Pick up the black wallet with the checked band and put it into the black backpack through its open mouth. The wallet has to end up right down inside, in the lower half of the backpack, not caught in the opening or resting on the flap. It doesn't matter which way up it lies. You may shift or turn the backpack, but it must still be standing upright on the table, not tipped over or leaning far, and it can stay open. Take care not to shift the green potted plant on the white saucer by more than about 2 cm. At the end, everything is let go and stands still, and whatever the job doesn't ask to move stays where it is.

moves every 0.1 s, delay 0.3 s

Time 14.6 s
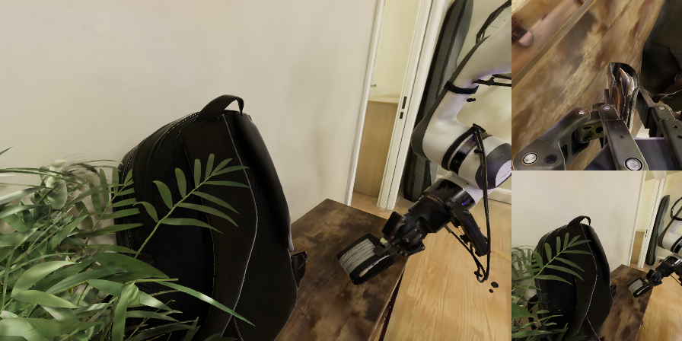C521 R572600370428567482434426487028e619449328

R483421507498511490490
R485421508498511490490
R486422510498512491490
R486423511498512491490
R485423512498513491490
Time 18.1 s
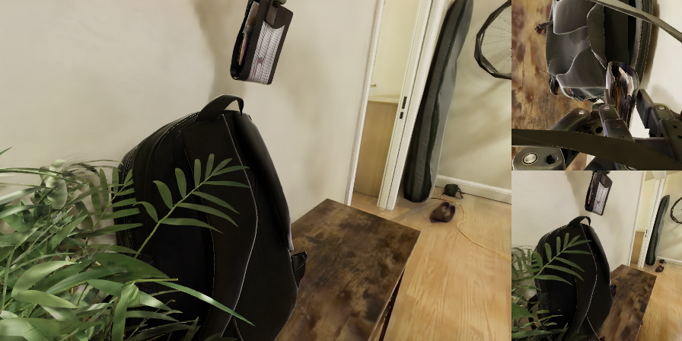C521 R499484353473596502420476555028e621427291

R473501494
R475501495
R477501495499500499490
R478502495
R478502495
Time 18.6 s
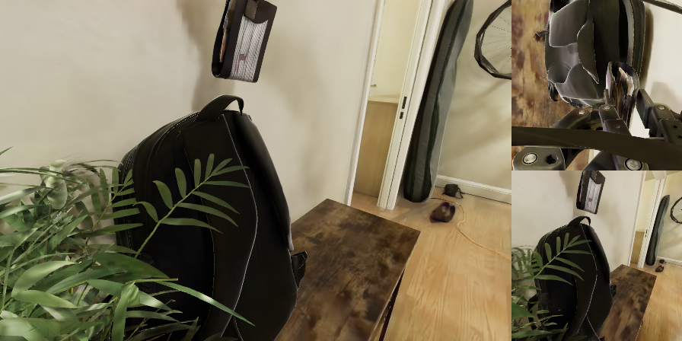C521 R492483349474597502421478557028e616430292

R479502496499500500490
R482503498
R484503499
R486503499
R486503499
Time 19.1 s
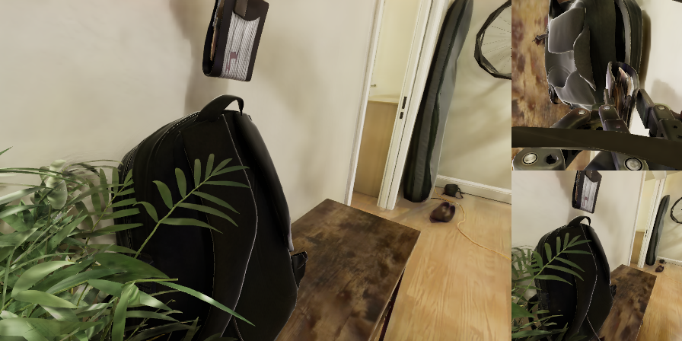C521 R489483348475597502421479558028e613431293

R487503499
R488502500
R491501500
R495499501
R498498501
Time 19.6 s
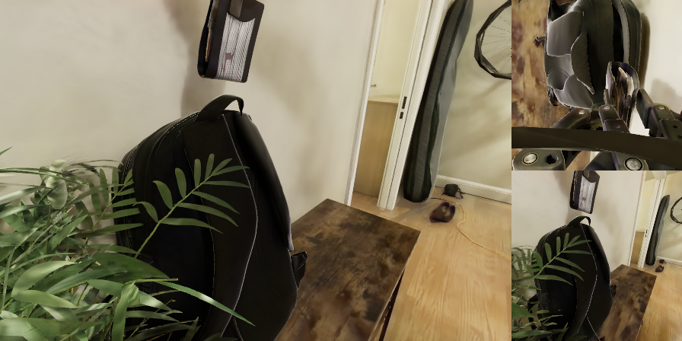C521 R487483347475597501421479558028e611433294

R501498501
R502498500
R502499500
R502500499
R502501499
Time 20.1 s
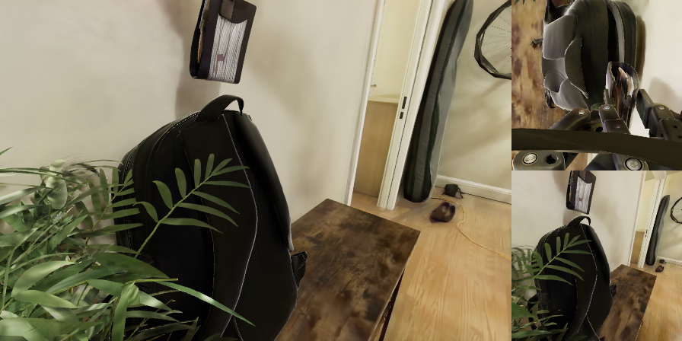C521 R485483348475597501421479558028e609434295

R502501499
R502501499
R502501499
R502501499
R502501499
R502501499
R502500499
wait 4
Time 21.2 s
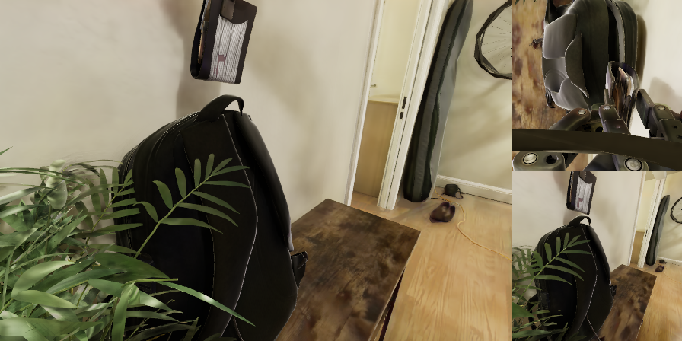C521 R485484348475597501421479558028e609434295

hold
hold
hold
hold
hold
R486505493500499499490
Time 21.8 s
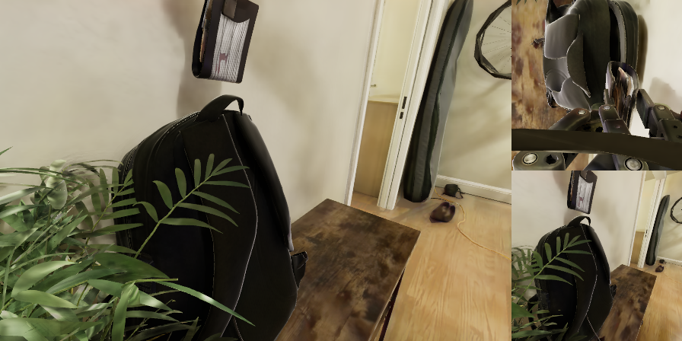C521 R486483348475597501421479558028e609434294

R474510486499499498490
R470512485
R465519487499499497490
R464524491499499497490
R468530496498500496490
R472534500498501496490
R477534503499501496490
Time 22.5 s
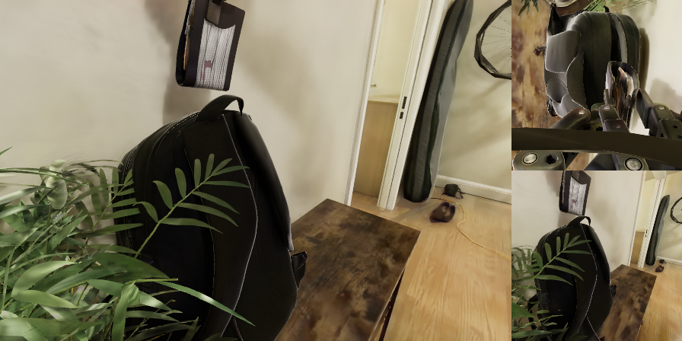C521 R480487342476597499420481556028e605437295

R480532505499501497490
R484537505499501497490
R486542505499501496490
R487542505499501496490
R488536504499501497490
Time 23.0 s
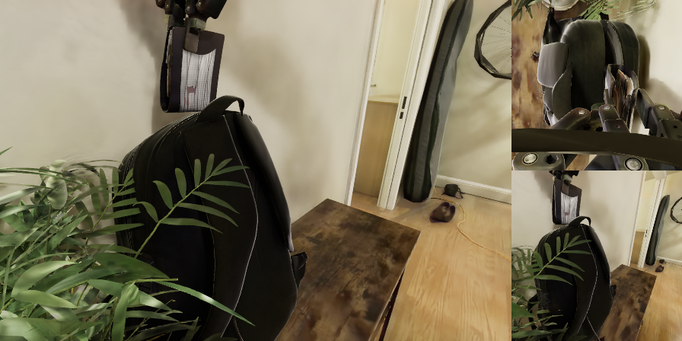C521 R474496342478598497419484556028e598443297

R491525503
R492521503499500498490
R493519502499500497490
R493519502498500497490
R494516501498500497490
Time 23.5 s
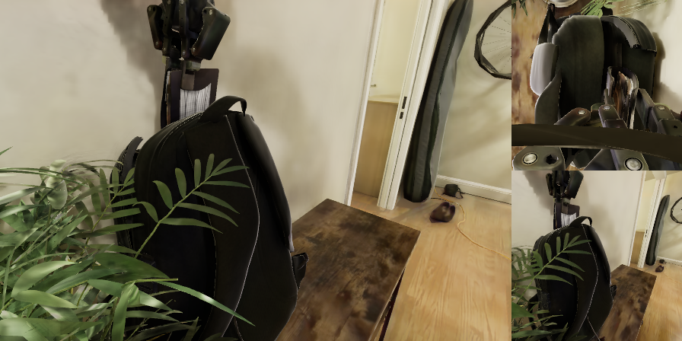C521 R471507343481598496419487557028e594448299

R495515501498500497490
R495514500498500497490
R496514500498500497490
R496515500498500497490
R496515500498500497490
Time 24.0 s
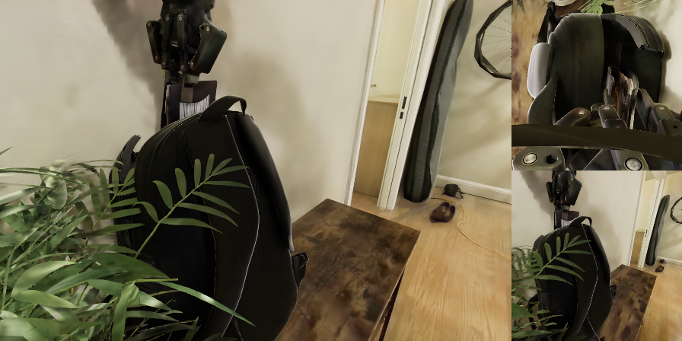C521 R471511343483598495419489557028e592450300

R496512499498500498490
R497509499
R497507499
R497506499
R497506499
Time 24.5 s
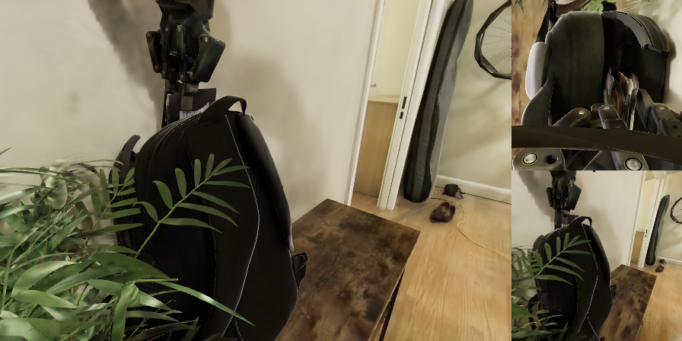C521 R470514344484599495419490557028e591452300

R497506499
R497505499
R497504498
R497502498
R498500498
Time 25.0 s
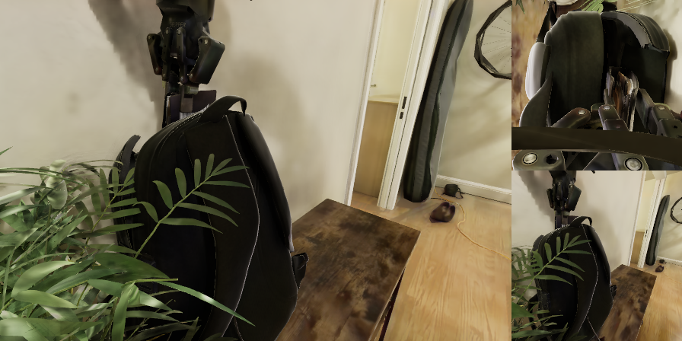C521 R470515344485599494419491558028e591453300

R499499499
R500498500
R500498500
R500498500
R501498500
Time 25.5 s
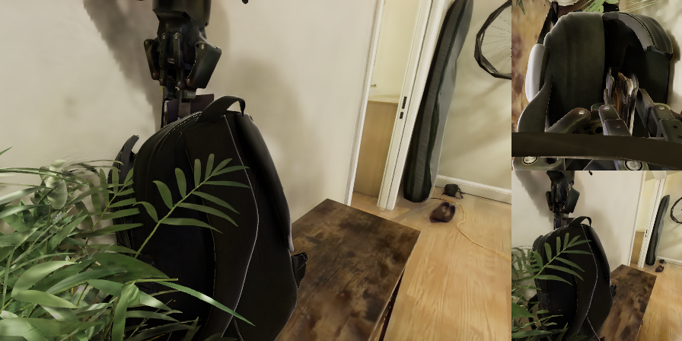C521 R469517343486599493418492557028e589455300

hold
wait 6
R501499500500500500515
R501499500500500500515
R501500500500500500515
R501500500500500500508
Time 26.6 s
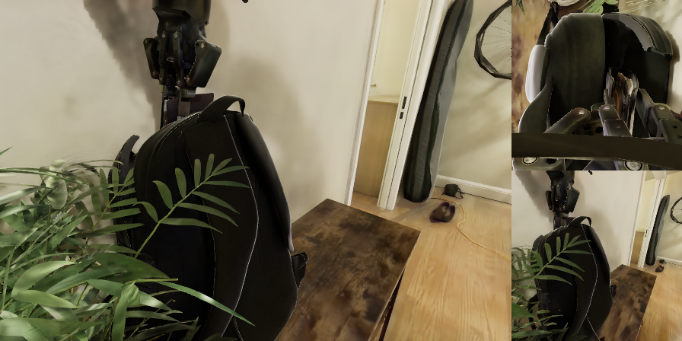C521 R469516343486599493418492557028e589455300

R501502500
R501503500
R501503500
hold
hold
